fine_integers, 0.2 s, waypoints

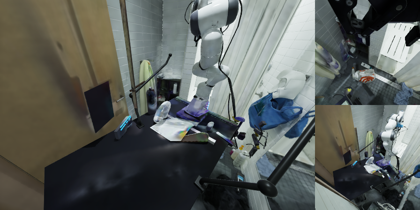R 252 -285 518, 9 -10 -99, -70 -72 1, 70. Camera -284 811 568, 60 -58 -55, -69 -72 0
25198,-28459,51755,28549,-11557,1834,6957

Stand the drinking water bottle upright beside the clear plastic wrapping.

29463,-20590,52236,29814,-9116,1033,5479
